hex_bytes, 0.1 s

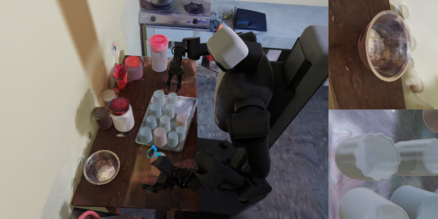R 56 1084 963, -12 87 -48, -97 0 24, 36. L -86 974 371, -73 60 33, 41 -1 91, 92. Camera 1150, 0 80 60, 100 0 0

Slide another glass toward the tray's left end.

8457D78678077FE8069B7800800800800800800000
